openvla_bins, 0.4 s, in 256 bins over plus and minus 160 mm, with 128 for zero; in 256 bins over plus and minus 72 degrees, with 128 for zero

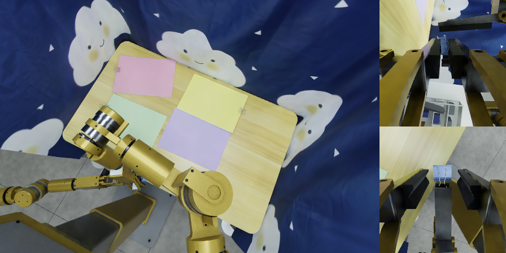R -189 207 763, 11 44 89, 7 89 -45, 40. L -214 212 769, 100 -8 2, -1 -39 -92, 10. Camera 893, 1 -24 -97

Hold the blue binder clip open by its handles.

141 121 107 128 128 128 113 128 128 128 128 128 128 13
